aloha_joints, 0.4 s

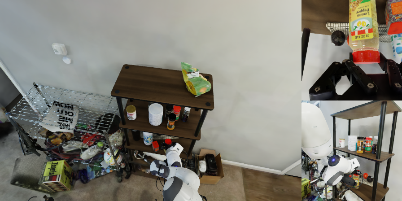R joints -61 40 46 -135 -24 209 -24, 657 -59 164, 77 23 -59, -29 96 -1, 55. Camera -20 -75 1469, 63 15 -76, 23 -97 0
[-1.059, 0.701, 0.811, -2.359, -0.415, 3.651, -0.412, 0.62]

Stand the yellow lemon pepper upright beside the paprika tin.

[-1.063, 0.826, 0.813, -2.296, -0.486, 3.642, -0.460, 0.50]
